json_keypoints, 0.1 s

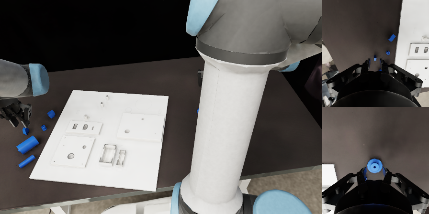R 513 -292 53, 0 0 -100, -27 -96 0, 54. L 477 383 60, 0 0 -100, -26 -97 0, 32. Camera -127 -14 708, 67 -8 -74, -15 -99 -2
{"right": {"points": [512.7, -292.4, 173.4, 522.5, -256.5, 53.5, 502.6, -327.8, 53.4]}, "left": {"points": [477.1, 383.4, 180.3, 469.9, 358.4, 60.3, 483.2, 408.2, 60.2]}}

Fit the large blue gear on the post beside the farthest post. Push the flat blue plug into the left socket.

{"right": {"points": [513.6, -292.6, 157.0, 523.3, -256.6, 37.0, 503.5, -328.1, 36.9]}, "left": {"points": [475.9, 382.6, 158.7, 469.4, 357.4, 38.8, 482.7, 407.2, 38.7]}}
